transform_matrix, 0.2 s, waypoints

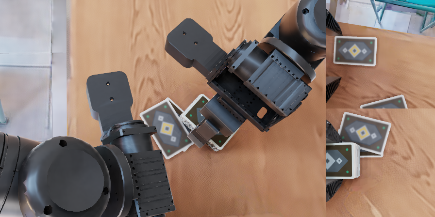R 313 -25 21, 0 0 -100, 71 -70 0, 53. L 205 136 39, -1 1 -100, 17 -98 -1, 69. Camera 150 194 696, 26 -20 -94, -6 -98 19
right matrix: 0.704 0.710 -0.005 0.313 0.710 -0.704 0.002 -0.025 -0.002 -0.005 -1.000 0.021; gripper: 0.053
left matrix: 0.985 0.173 -0.008 0.205 0.173 -0.985 0.006 0.136 -0.007 -0.007 -1.000 0.039; gripper: 0.069

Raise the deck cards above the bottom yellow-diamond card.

right matrix: 0.706 0.708 0.001 0.315 0.708 -0.706 0.004 -0.057 0.004 -0.002 -1.000 0.024; gripper: 0.047
left matrix: 0.971 0.241 0.000 0.226 0.241 -0.971 0.005 0.117 0.001 -0.005 -1.000 0.034; gripper: 0.070
